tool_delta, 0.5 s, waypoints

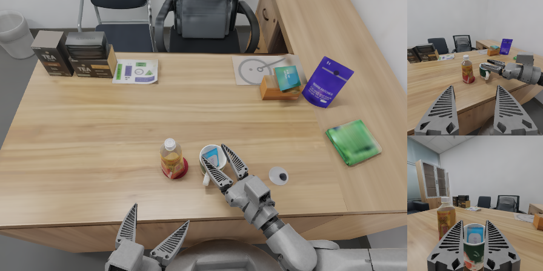R 69 659 325, -55 10 83, 84 0 55, 65. L -69 604 130, 25 53 81, 96 0 -29, 120. Camera 773, 5 86 51, 100 -6 0

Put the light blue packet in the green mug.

R530525435511482497502 L500500500500500500501
